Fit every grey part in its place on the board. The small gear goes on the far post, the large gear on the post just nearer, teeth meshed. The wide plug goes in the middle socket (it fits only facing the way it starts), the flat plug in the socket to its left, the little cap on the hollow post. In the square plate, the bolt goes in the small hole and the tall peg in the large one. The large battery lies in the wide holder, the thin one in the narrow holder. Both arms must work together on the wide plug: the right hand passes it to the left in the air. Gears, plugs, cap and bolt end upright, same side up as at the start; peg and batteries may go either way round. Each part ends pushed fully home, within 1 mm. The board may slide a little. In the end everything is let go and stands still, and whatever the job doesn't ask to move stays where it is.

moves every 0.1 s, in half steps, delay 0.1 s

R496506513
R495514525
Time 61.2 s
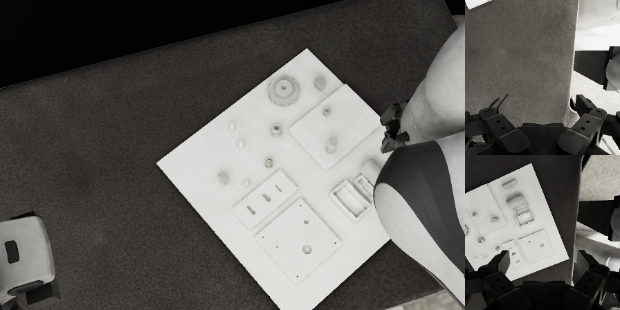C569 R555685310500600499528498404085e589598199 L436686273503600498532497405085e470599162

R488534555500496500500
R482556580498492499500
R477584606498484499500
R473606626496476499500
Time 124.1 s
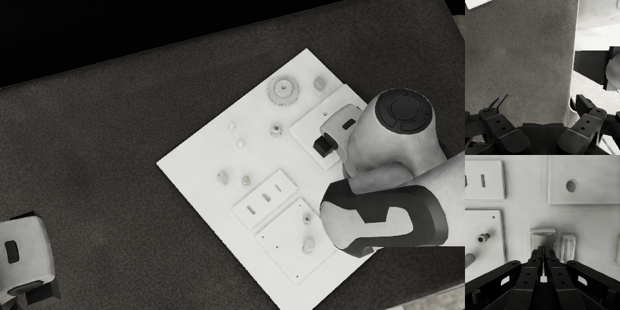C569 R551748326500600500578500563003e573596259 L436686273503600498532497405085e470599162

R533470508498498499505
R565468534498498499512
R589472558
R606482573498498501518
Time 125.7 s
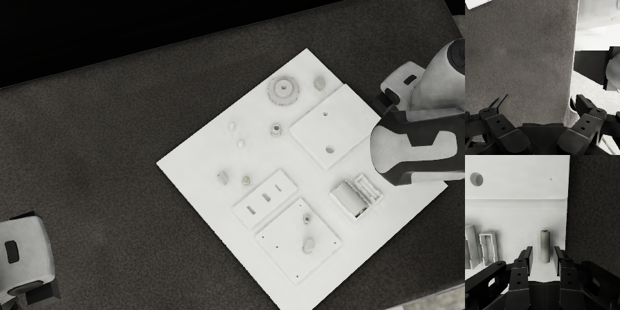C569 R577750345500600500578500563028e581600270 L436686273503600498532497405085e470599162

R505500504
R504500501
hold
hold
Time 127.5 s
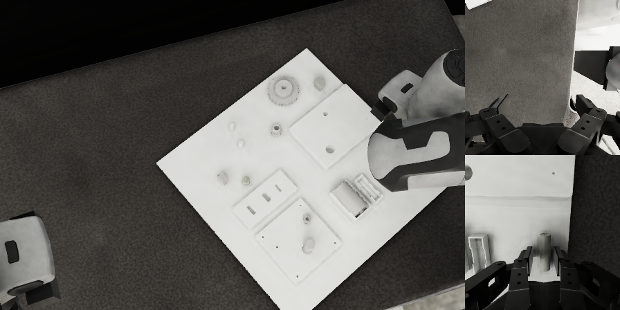C569 R577756345500600500577500564028e581603275 L436686273503600498532497405085e470599162

R501498504
R499498502
hold
hold
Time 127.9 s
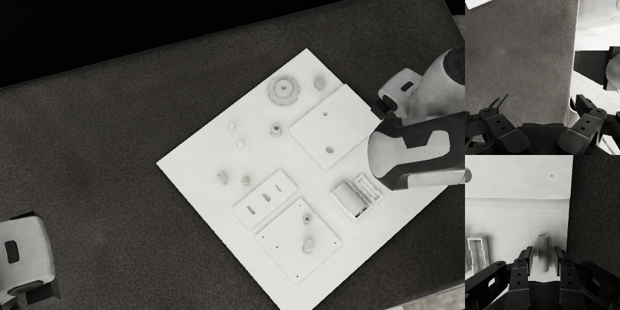C569 R577755346500600500576500564028e581603275 L436686273503600498532497405085e470599162

hold
hold
R501500498498502499472
R501500498498502499472
R501500498498502499476
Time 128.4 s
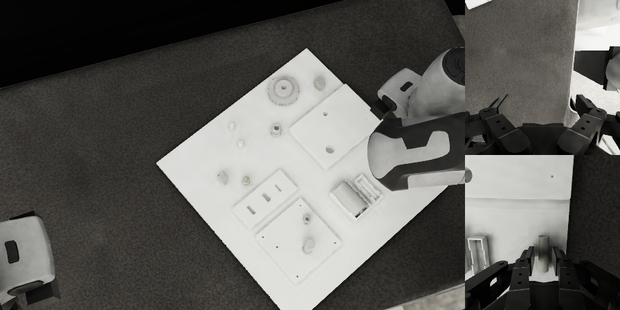C569 R577755346500600501576500564015e580603275 L436686273503600498532497405085e470599162

R501500498498502499485
R501500498498500499487
R501500498498500499487
R501500498500500500487
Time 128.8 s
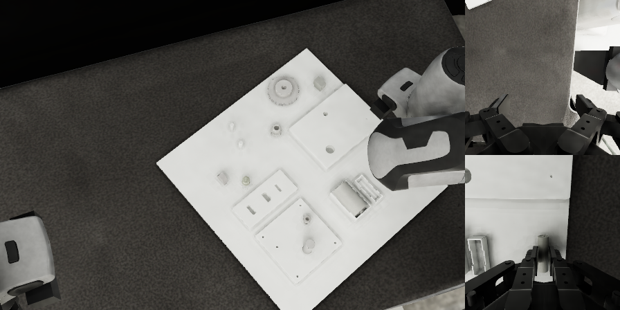C569 R577755346500600500577500564013e580603275 L436686273503600498532497405085e470599162

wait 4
R501486498
R501470498
R488460486498500499490
R474450474497500497490
R449452454493500494490
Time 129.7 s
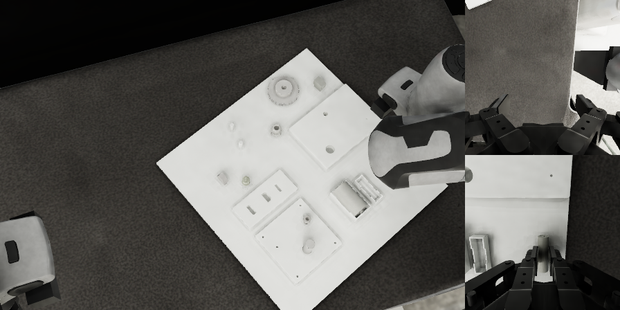C569 R577753345501600499577500564013e580602273 L436686273503600498532497405085e470599162

R430458433492500491490
R429468425490500491490
R437478425492500493490
R454484438493502494490
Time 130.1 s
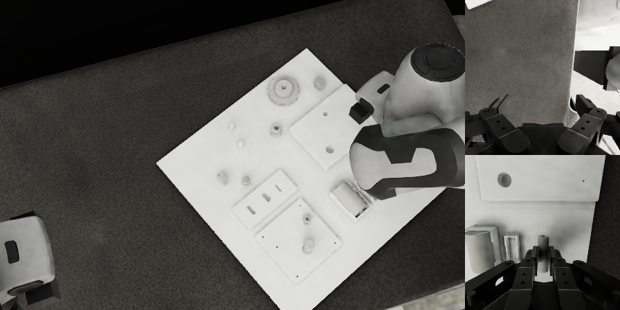C569 R566750337505600493577500564013e576600269 L436686273503600498532497405085e470599162

R469488449495502494490
R482494461
R488496471
R492498477
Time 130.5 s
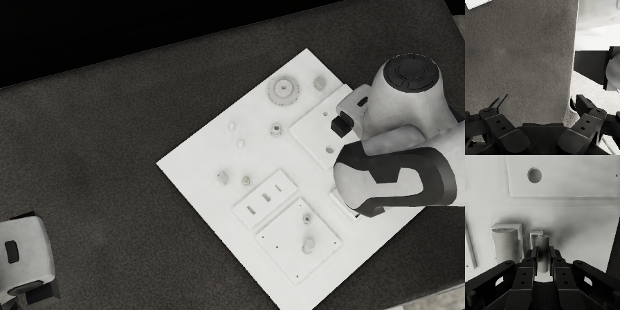C569 R562750332507599491577500563013e574599267 L436686273503600498532497405085e470599162

R494500484
R495498488
R497498491
R497496491
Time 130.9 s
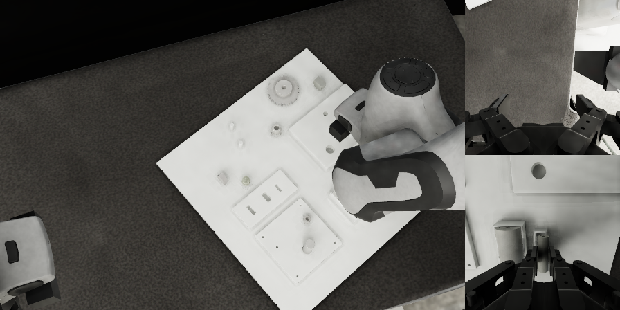C569 R562751331508599490578500563013e574599267 L436686273503600498532497405085e470599162

R496496493
R496496493
R496496493
R496496493
R497496495
R499494498
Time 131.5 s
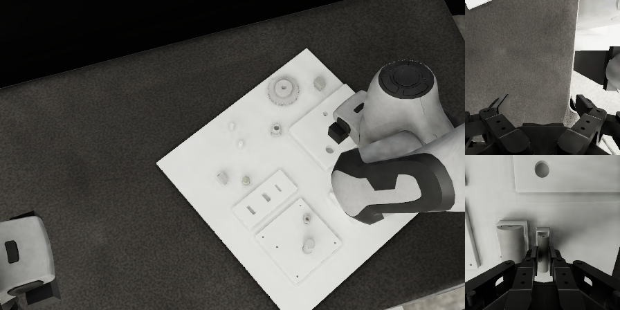C569 R561751330508599490577500563013e574599266 L436686273503600498532497405085e470599162

R502494499
R504494501
R504498501
hold
